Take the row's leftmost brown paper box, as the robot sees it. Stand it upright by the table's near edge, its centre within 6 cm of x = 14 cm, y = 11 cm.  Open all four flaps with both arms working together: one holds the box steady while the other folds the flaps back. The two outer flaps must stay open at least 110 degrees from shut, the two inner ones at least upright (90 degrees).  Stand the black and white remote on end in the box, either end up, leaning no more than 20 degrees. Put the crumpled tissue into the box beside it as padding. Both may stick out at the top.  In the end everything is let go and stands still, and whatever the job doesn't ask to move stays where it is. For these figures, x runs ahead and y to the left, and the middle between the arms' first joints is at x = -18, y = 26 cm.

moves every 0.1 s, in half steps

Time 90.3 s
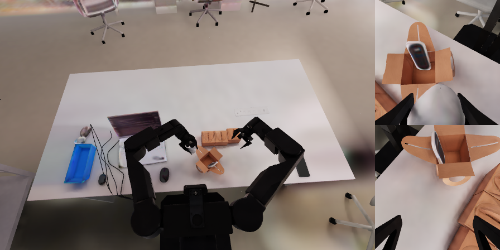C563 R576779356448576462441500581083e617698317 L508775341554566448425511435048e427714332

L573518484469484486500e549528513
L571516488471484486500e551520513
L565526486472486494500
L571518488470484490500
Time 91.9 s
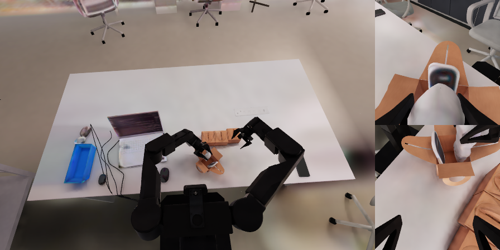C563 R576779356448576462441500581083e617698317 L533794338571542443437502422048e448733333

L505544486
L505540486
L505538488
L505538488
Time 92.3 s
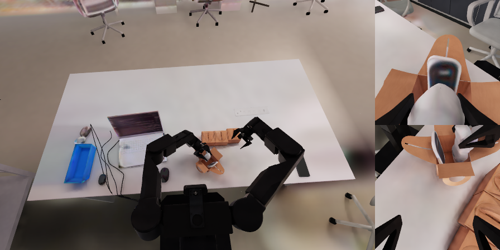C563 R576779356448576462441500581083e617698317 L533798338571542443437502422048e449734333

L505538486
L505536486
L505528488
L505524486
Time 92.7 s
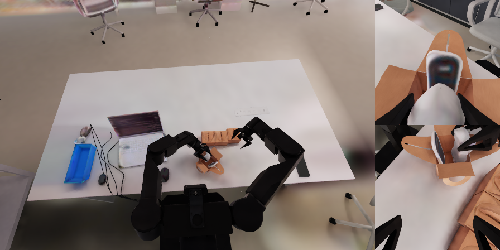C563 R576779356448576462441500581083e617698317 L533800338571542443437501422048e451735332

L507520486
L505520486
L505520486
L507520486
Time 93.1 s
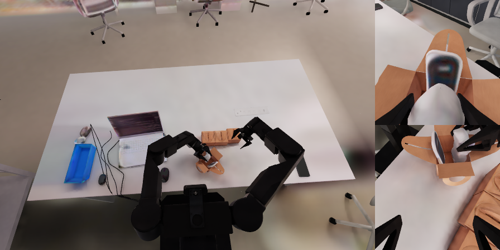C563 R576779356448576462441500581083e617698317 L533802337571542443437501422048e451736332

L505516490
L502508496
L498504500
L498504500
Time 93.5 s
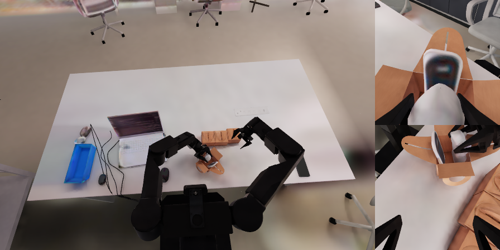C563 R576779356448576462441500581083e617698317 L534803336570542443437500423048e452737332

hold
hold
hold
hold
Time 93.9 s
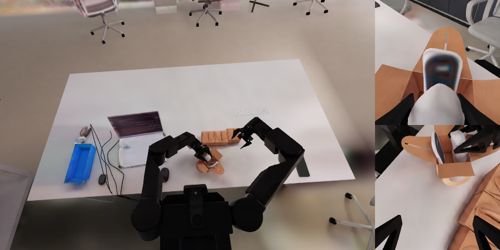C563 R576779356448576462441500581083e617698317 L534803336570542442437500423048e452737332

hold
hold
L500500500500500500528
L498500500500500500528
L500500500500500500517
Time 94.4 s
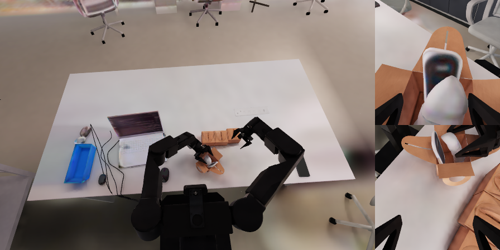C563 R576779356448576462441500581083e617698317 L534803336570542443437500423074e452737332

hold
hold
hold
hold
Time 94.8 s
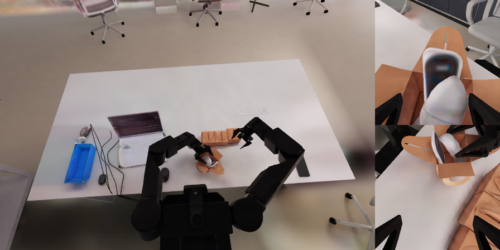C563 R576779356448576462441500581083e617698317 L534803336570542443437500423074e452736332

L483482519
L468466538
L457454558506498504500
L450442575514496509500
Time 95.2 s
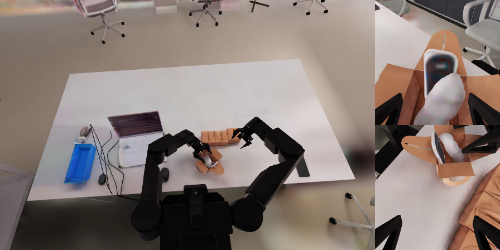C563 R576779356448576462441500581083e617698317 L530798340569542441435499424074e451732333

L444438575519496517500
L446436569525496525500
L457426560525498523500
L463422552523502521500
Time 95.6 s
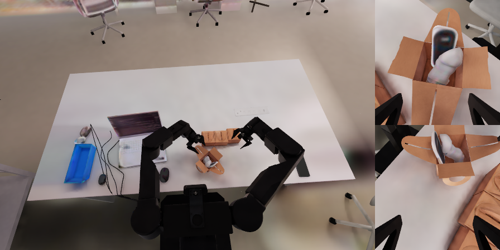C563 R576779356448576462441500581083e617698317 L518790352559564450437498423074e447720335

L484442531514502509500
L499466516506500498500
L502484502
L500486500
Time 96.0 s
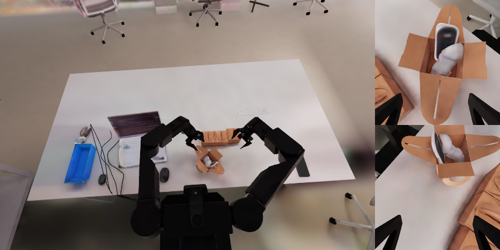C563 R576779356448576462441500581083e617698317 L517786355556568453436499423074e446715336

L500486500
L500486500
L500490502
L500494502
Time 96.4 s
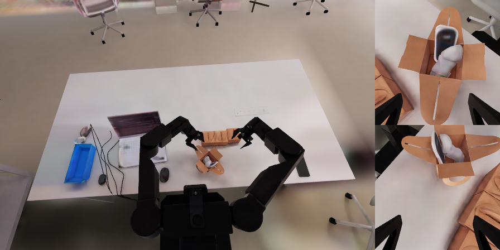C563 R576779356448576462441500581083e617698317 L517785355557567453436500423074e446715336

L500494502
L500496502
L500496502
hold
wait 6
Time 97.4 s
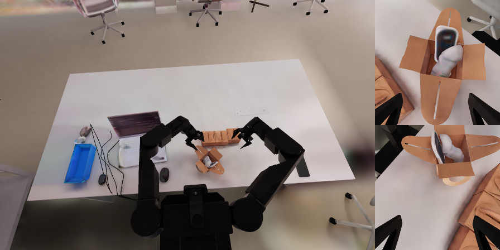C563 R576779356448576462441500581083e617698317 L517785355557567453437500423074e445714336

hold
hold
hold
hold
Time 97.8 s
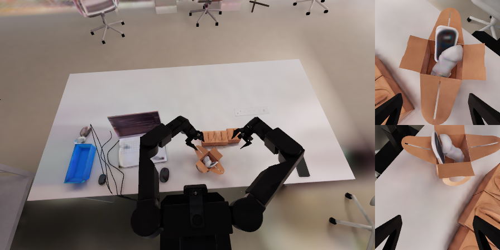C563 R576779356448576462441500581083e617698317 L517785355557567453437500423074e445714336

hold
hold
hold
hold
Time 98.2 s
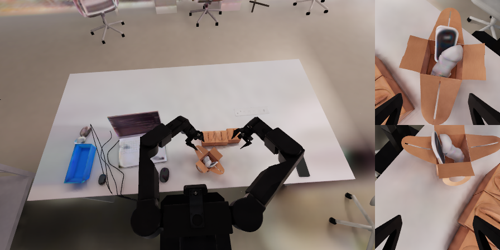C563 R576779356448576462441500581083e617698317 L517785355557567453437500423074e445714336

hold
hold
hold
hold
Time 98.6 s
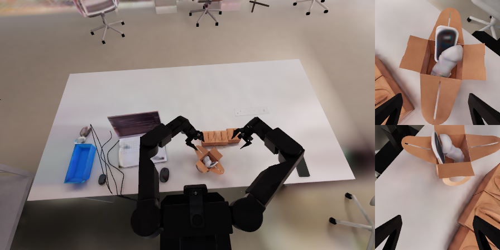C563 R576779356448576462441500581083e617698317 L517785355557567453437500423074e445714336

done
